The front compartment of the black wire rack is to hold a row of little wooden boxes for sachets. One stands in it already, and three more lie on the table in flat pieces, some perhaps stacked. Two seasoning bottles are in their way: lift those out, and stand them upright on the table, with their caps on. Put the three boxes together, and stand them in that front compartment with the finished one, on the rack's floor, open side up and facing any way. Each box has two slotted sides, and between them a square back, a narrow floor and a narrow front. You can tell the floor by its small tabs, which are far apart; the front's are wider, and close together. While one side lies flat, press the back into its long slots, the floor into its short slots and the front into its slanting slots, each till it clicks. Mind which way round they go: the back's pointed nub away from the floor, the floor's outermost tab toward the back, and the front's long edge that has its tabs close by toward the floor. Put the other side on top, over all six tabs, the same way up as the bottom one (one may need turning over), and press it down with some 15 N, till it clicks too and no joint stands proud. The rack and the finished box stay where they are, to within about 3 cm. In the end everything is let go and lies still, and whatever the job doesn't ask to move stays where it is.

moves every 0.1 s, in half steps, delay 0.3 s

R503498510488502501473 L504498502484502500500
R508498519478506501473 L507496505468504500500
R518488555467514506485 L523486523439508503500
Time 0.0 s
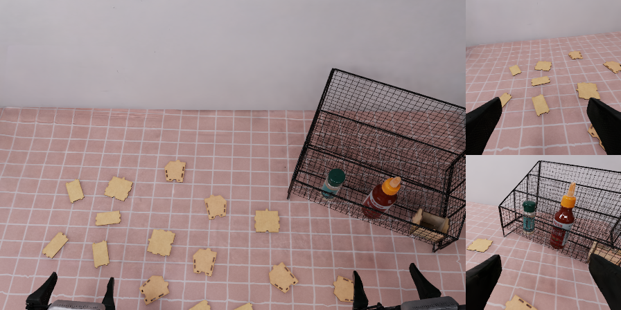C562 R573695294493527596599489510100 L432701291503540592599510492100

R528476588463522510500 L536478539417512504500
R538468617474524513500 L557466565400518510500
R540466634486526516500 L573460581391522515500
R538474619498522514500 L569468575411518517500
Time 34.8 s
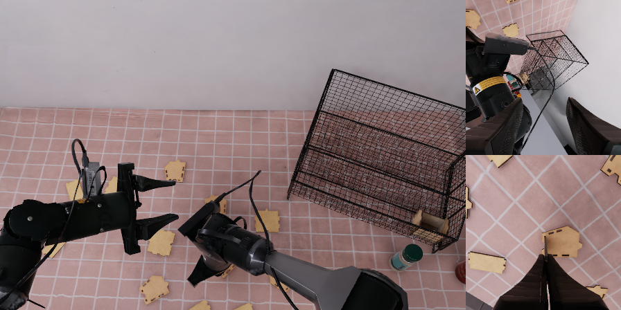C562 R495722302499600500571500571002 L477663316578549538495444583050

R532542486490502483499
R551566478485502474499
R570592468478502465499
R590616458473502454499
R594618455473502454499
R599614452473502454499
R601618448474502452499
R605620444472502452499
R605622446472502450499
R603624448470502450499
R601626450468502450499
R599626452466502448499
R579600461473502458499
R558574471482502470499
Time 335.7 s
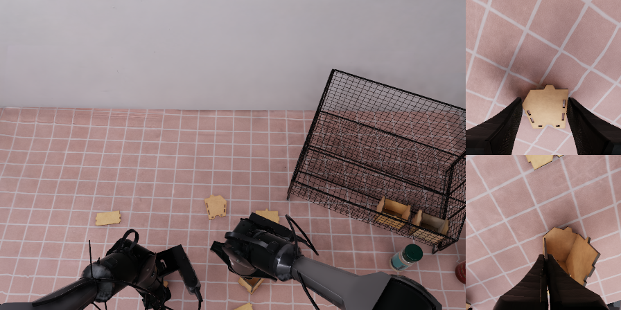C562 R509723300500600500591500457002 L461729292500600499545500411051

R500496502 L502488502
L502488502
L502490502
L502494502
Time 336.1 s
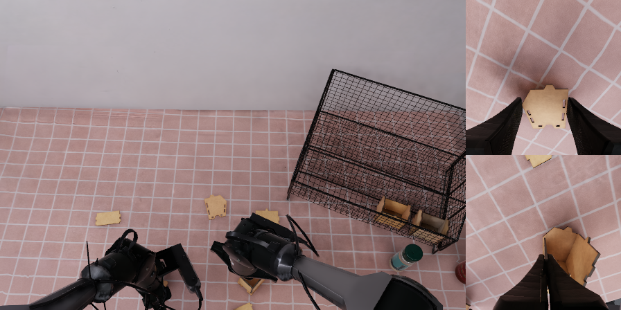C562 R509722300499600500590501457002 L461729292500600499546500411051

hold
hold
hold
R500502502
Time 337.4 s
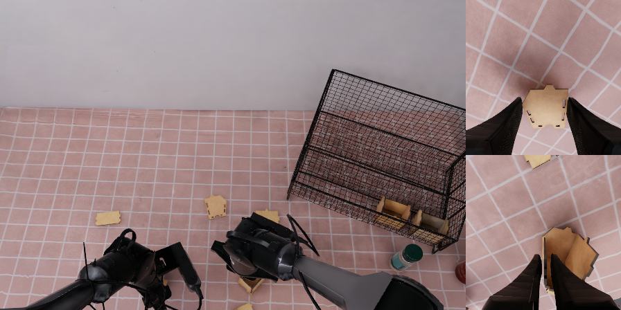C562 R509722300499600500590500457012 L461728292500600500547500411051

R500496498
R500488500
R502464498
R500440498
R521422513502508500500 L517484492500500498490
R539414529504514502500 L536470484502500496490
R570420555505528507500 L574446475503496494490
R594428576509538509500 L603432468503494494490
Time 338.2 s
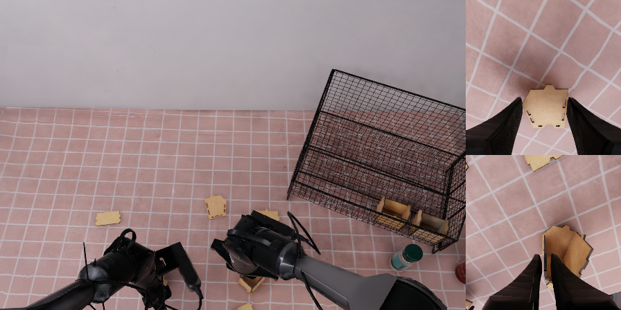C562 R509718300500600500590500456012 L461727292500600500547500412051

R610430590513546512500 L622432475498486498490
R616432593515548512500 L631438484496480502490
R598442574513540510500 L639456501493470505490
R576452558511530507500 L645472514493462509490
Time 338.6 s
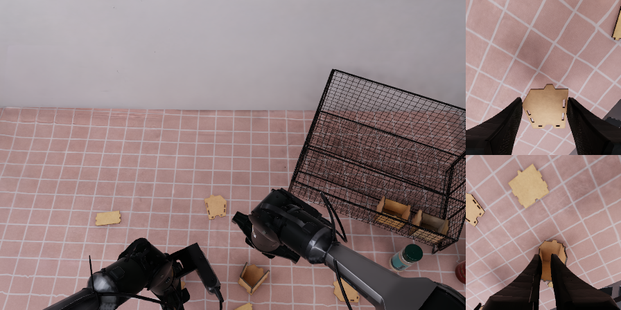C562 R520706310496600504581506442012 L474718289504600502549500413051

R539468531507516505500 L632494526495462509490
R517478512504506502500 L615512532497464508490
R502486500 L571524527497478506490
R500486500 L538528521500488504490
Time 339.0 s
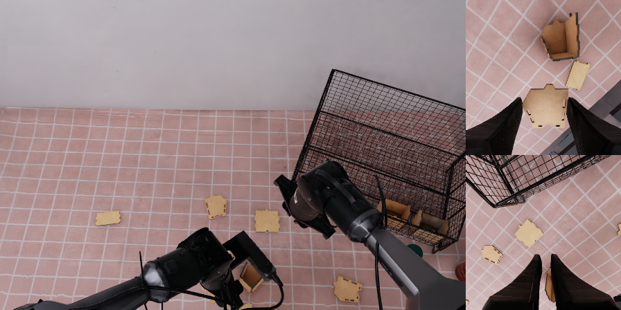C562 R536699324493599513564514425012 L502710292503600500565498424051

R500486500 L513522510
R500486500 L503514504
R500490498 L502510502
R500494498 L502508502
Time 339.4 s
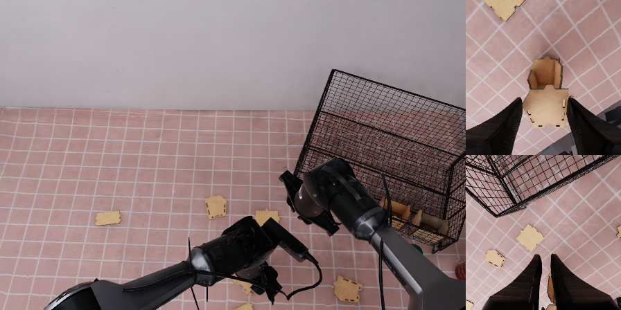C562 R537698324493599513564514425012 L511713295501600499573499432051

L502508502
L502508502
L502506500
hold
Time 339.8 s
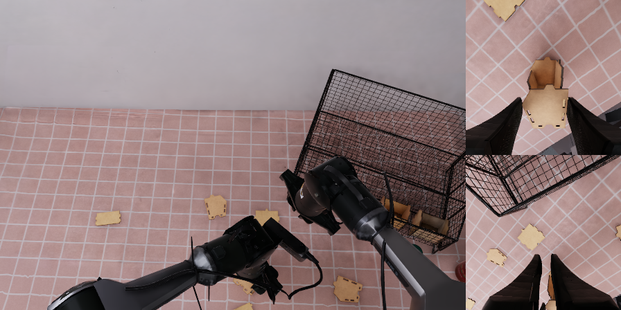C562 R537697324493599514564515425012 L511713295501600499573499432051

hold
hold
hold
hold
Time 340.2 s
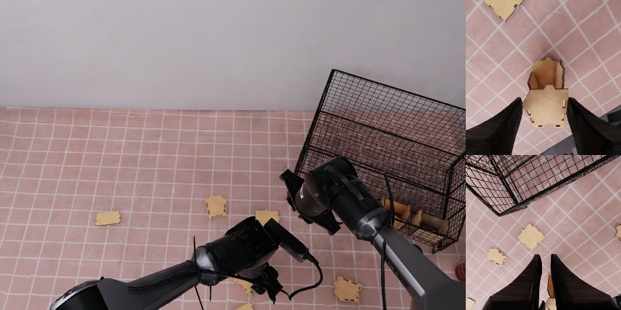C562 R537697324493599514564515425012 L511714295500600500573500431051

L503502504
L509502509500502502490
L512504516500504502490
L514506518
L506510513
L503514506
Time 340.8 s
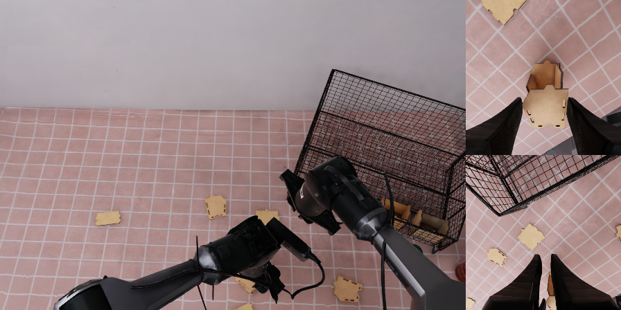C562 R537697324493599514564515425012 L513714297501600500573500431051

L500514502
L500512502
L500506502
L498504502
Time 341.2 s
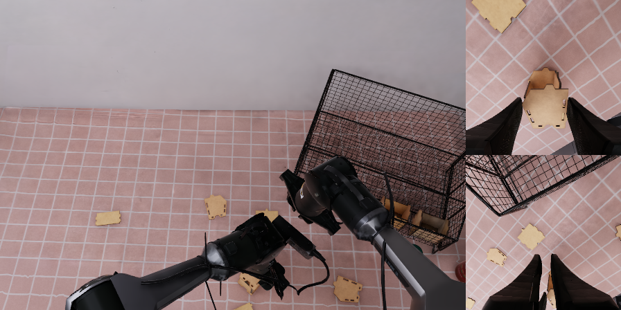C562 R537697324493599514564515425012 L514716298500600500572500431051

L498502504
L498502504
hold
hold
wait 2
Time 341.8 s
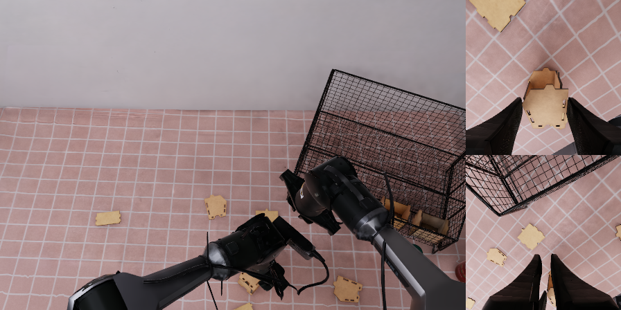C562 R537697324493599514564515425012 L514717298499600499572500430051

hold
hold
hold
L498502500
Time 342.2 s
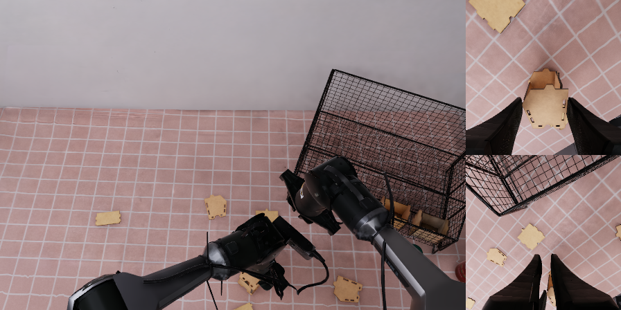C562 R537697324493599514564515425012 L514717298499600499571500430051

L498502502
L498502504
L496502503
hold
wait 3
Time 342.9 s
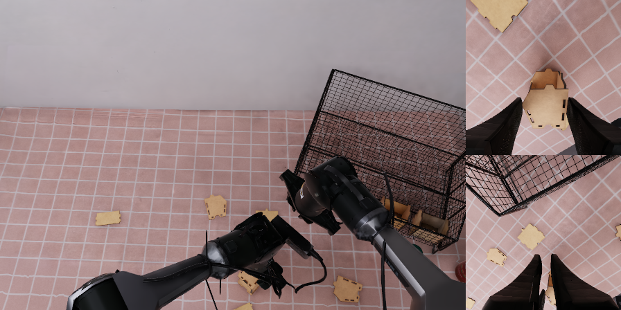C562 R537697324493599514564515425012 L513718298499600500571500430051

hold
L500500498
hold
L500502496
L502502496
L503502494500502500490
L503502494
L503502494
L502502496
L502502496
L500502496
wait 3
L502498500
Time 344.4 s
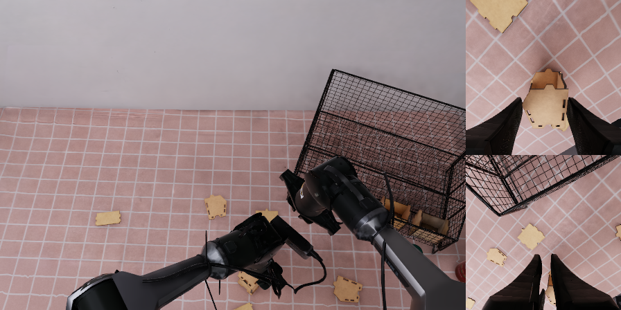C562 R537697324493599514564515425012 L513718298500600500571500430051

hold
L502498498
L502498498
L504500500
L504502500
L504504500
L504504500
L504504500
L504504500
L504504500
L504504500
L504504500
L504502500
L504502500
L504502500
L504502500
hold
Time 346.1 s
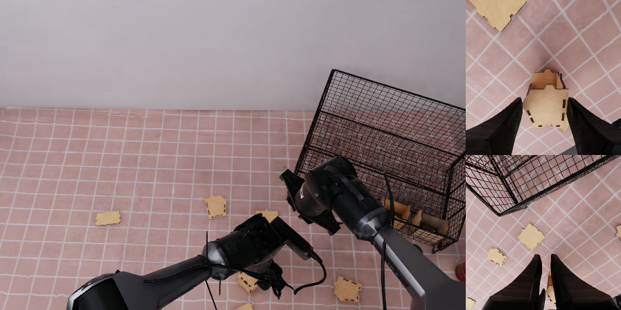C562 R537697324493599514564515425012 L513718298499600500571500430051

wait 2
L502504500
L500504500
L500504498500500500526
L500504498500502502526
L498504498498502502518
L492494499
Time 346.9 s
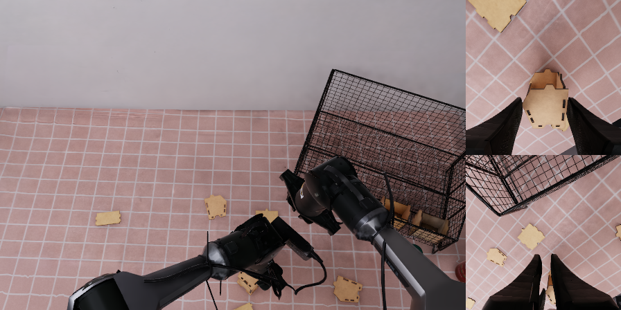C562 R537697324493599514564515425012 L514718298499600500571501429058

L494494501
L494502499
L498520500500498498500
L498540500
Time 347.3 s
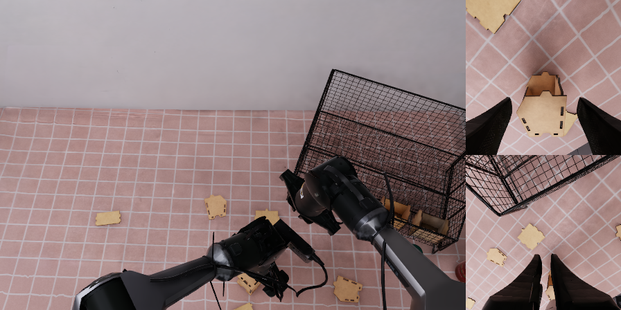C562 R537697324493599514564515425012 L514721298498600499570501428076

L498552500
L496556498498496500500
L496548498
L496538498
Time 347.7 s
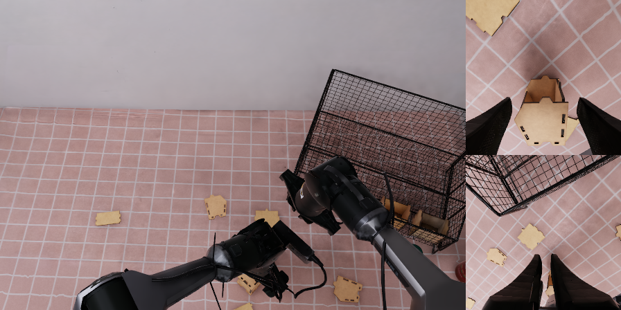C562 R537697324493599514564515425012 L515725298499600500570501429076

L496526498
L496518498
L495510495
L495506495
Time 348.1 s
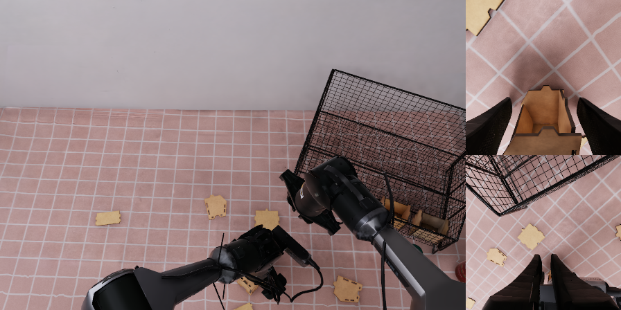C562 R537697324493599514564515425012 L515732298500600501570501429076

L495506495
L495506495
L495506495498498500465
L495506495498498500465
L492506497498498502479
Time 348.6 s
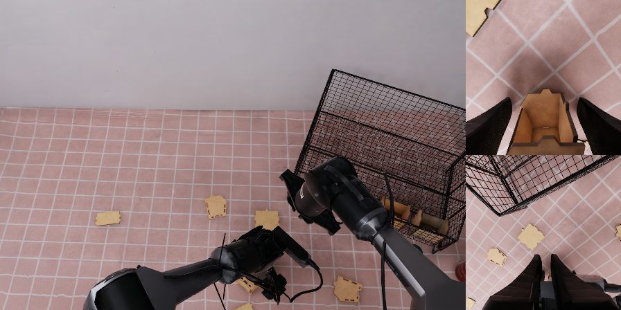C562 R537697324493599514564515425012 L515733299500600501570501429076

L490504497498500504491
L490504497498500504491
L492504497498500502491
L492504497
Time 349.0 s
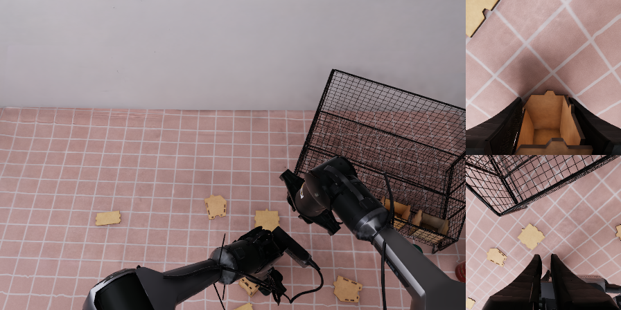C562 R537697324493599514564515425012 L515733298501600501571500429051

L492504497
L492504497
L494504497
L494502497
L494500497
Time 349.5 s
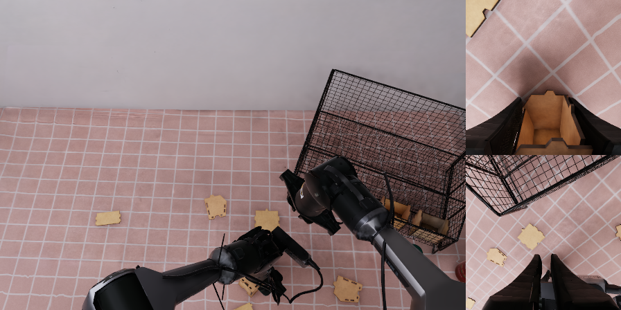C562 R537697324493599514564515425012 L515733298502600501571499429051

L494490497
L492478497500500504490
L492472497
L496466500
L505468505
L511468509504500497490
L517468512507500493490
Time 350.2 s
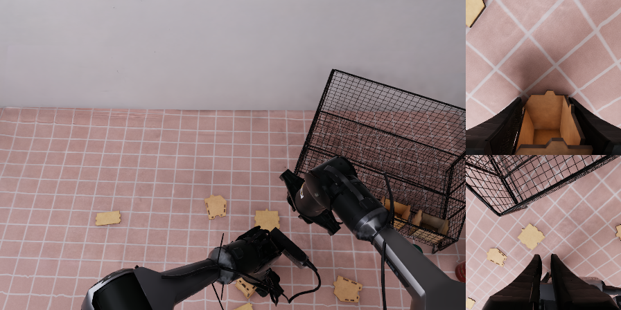C562 R537697324493599514564515425012 L513732297498600498571500429051

L518468514507500493490
L520468515507500491490
L520468515507500491490
L519474512507500493490
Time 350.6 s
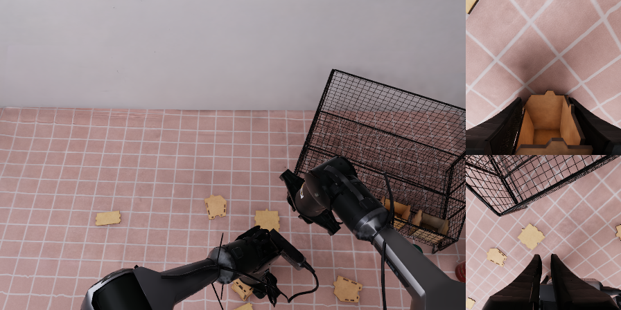C562 R537697324493599514564515425012 L511732296496600496571501429051

L513482510505500495490
L507492505
L502496502
hold
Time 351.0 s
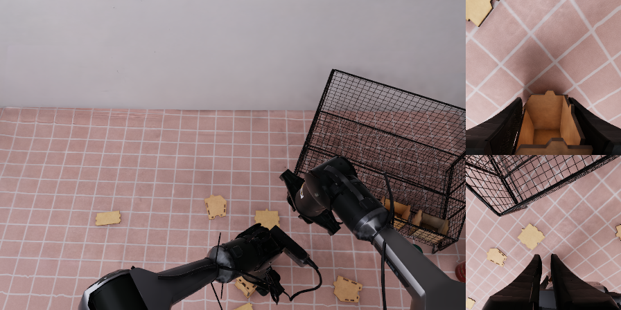C562 R537697324493599514564515425012 L514729298499600499571500430051

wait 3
L474500499500496502490
L448502500498492504490
L401504500495482505490
L369508502493476507490
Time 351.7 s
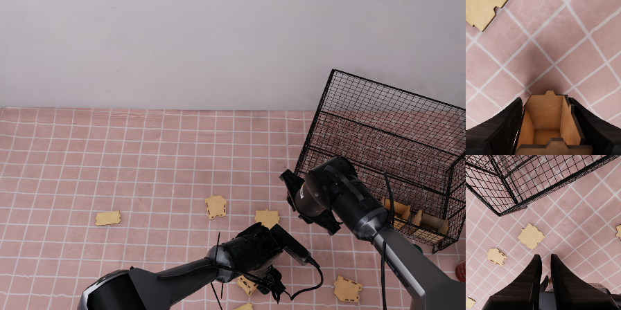C562 R537697324493599514564515425012 L514728298500600499571500430051

L353506502495468505490
L349506500496464503490
L351506498498460500490
L351508498498456498490
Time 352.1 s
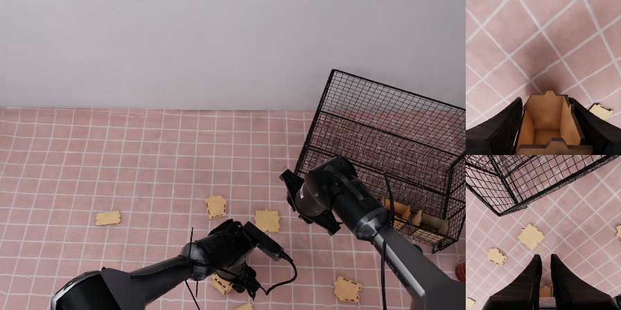C562 R537697324493599514564515425012 L494728298495600496580502439051

L353508498500448496490
L353508498503444494490
L355508499505436495490
L355508499507432495490
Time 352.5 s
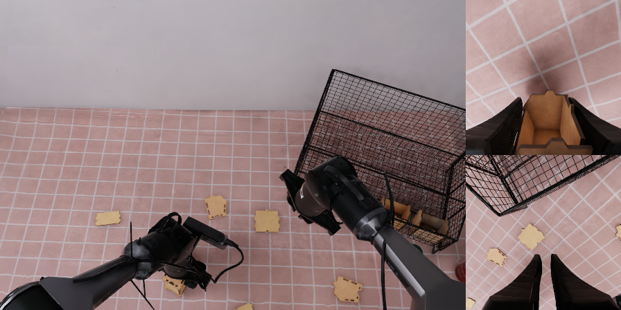C562 R537697324493599514564515425012 L468727298495600494592502461051

L371512496509434495490
L388516496509440495490
L434524496506462497490
L470530498504480497490
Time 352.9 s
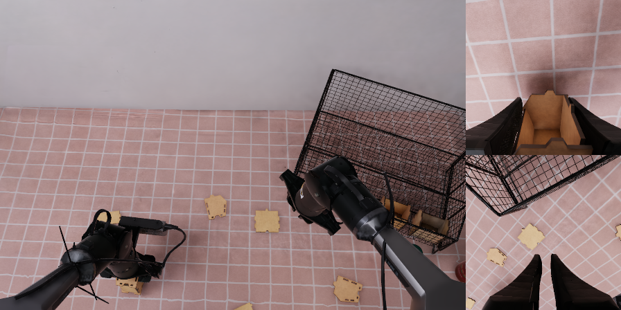C562 R537697324493599514564515425012 L443727298498600496600501497051

L496530500502494498490
L502530498
L503526494
L503522492
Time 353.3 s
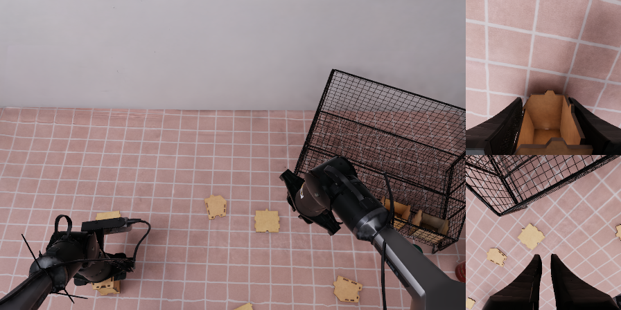C562 R537697324493599514564515425012 L435730298500600500599500513051

L503518492
L503514492
L505512493498498498526
L505512493496498498526
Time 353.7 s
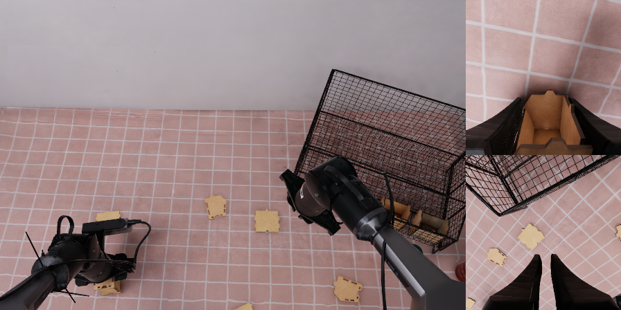C562 R537697324493599514564515425012 L435732298499600500599500513051

L503512492496498498518
L503510494
L502508496
L500508496
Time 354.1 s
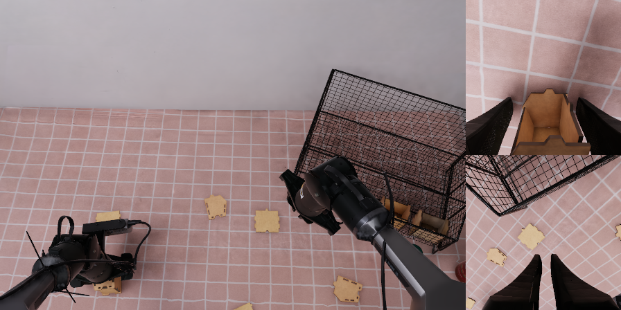C562 R537697324493599514564515425012 L435732298500600500599500513075

L500506496
L500506496
L500506496
L500494496
L500480496
L500462496
L498444498
L498436500
L496434500
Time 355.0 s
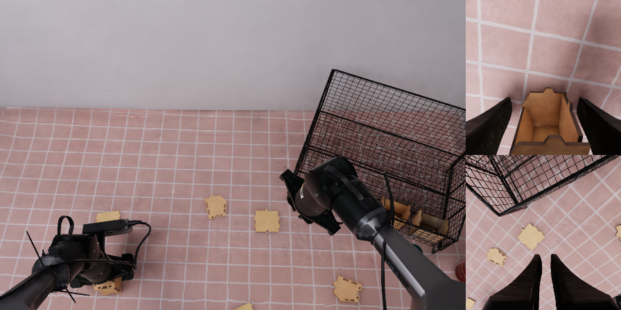C562 R537697324493599514564515425012 L435732298500600500599500513076

L497440494
L495444489
L499458478500502504500
L502468470
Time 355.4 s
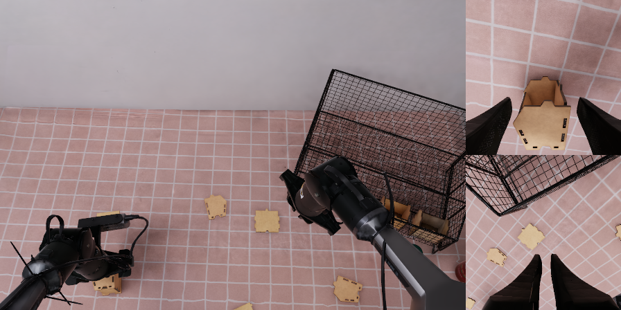C562 R537697324493599514564515425012 L436722297502600500599498513076

L503478472500504504500
L503486472498504504500
L500492480
L496494485
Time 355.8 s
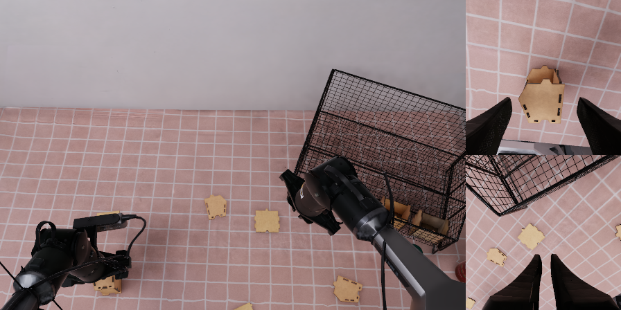C562 R537697324493599514564515425012 L437716294501600500599499513076

L495494491
L495496493
L495496493
L495496493
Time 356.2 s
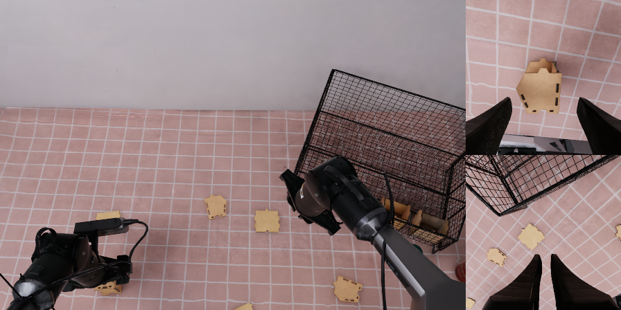C562 R537697324493599514564515425012 L437716293501600500599499512076

L497496496
L498498498
hold
hold
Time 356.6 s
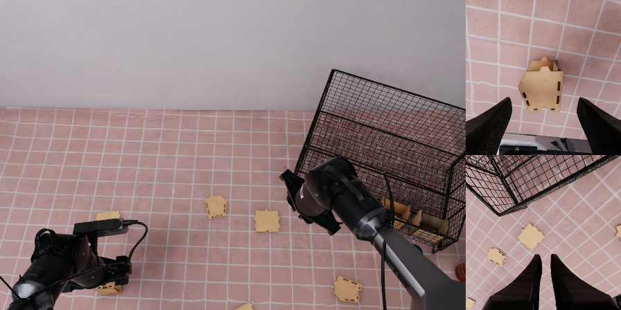C562 R537697324493599514564515425012 L437715292500600499599500512076

hold
L500500502500500500460
L500500504500500500460
L499500506502500500464
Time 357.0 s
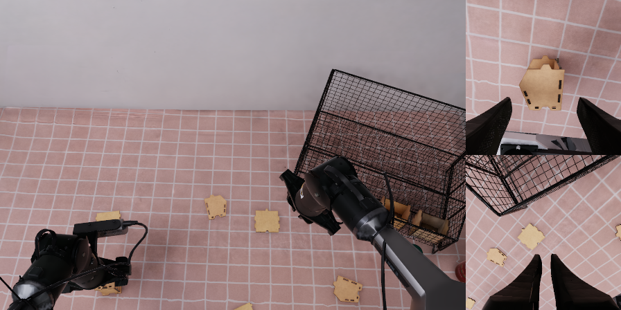C562 R537697324493599514564515425012 L437715292500600499599500512076

L499502508502502500484
L499502510502502500494
L499504510
L499506508
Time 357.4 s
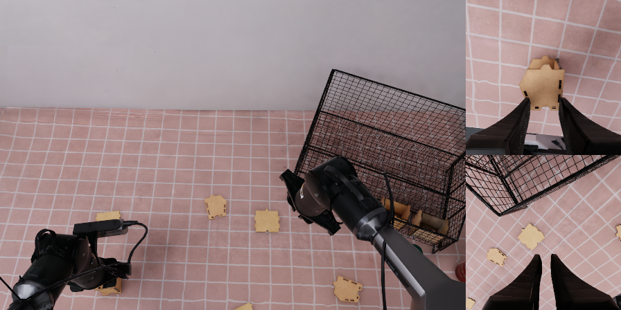C562 R537697324493599514564515425012 L437715292500600499599500512030

L499508508
L499510506
L501514506
L502516504
L500518500498500500500
L499526490494500499500
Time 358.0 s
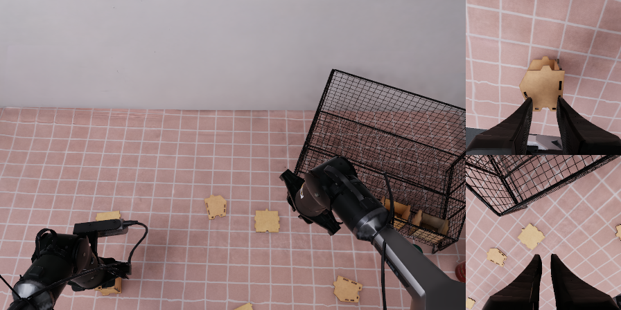C562 R537697324493599514564515425012 L437716292500600499599500511027

L496534481490500501500
L495548471484500502500
L491564459479500504500
L491568459477500503500
